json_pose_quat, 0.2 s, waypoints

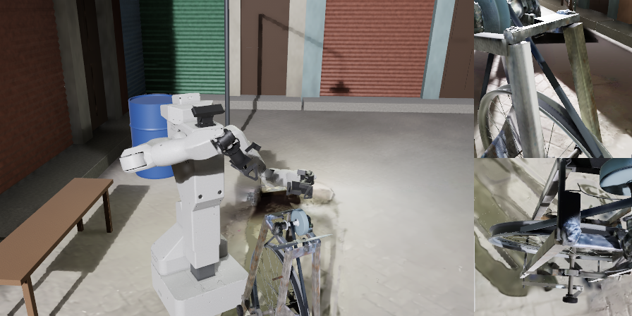R 636 -48 1163, 4 56 -83, 100 -7 0, 90. L 520 295 940, 56 -83 -6, -83 -56 0, 89. Base. Head 0 41. Camera 2042 -909 1840, -82 46 -34, 49 87 0
{"right": {"position": [0.636, -0.048, 1.163], "rotation": [0.199, -0.700, -0.652, -0.213], "gripper": 0.090}, "left": {"position": [0.520, 0.295, 0.940], "rotation": [0.321, 0.641, -0.343, 0.607], "gripper": 0.089}, "base": [0.000, 0.000, 0.000], "head": [0.000, 0.715]}

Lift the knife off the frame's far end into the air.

{"left": {"gripper": 0.090}, "base": [0.008, 0.007, -0.008], "head": [0.000, 0.714]}
